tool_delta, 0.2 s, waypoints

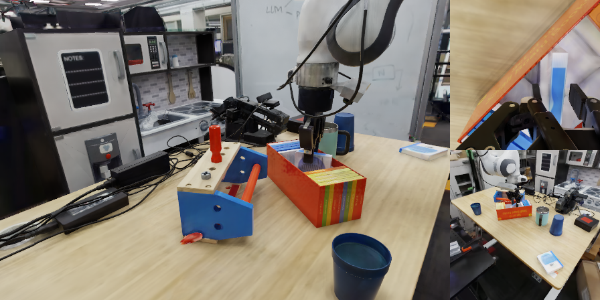R 196 264 626, 0 100 0, -53 0 -85, 37. Camera 360, -2 36 93, 100 5 0

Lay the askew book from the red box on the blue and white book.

R501500498500500500496
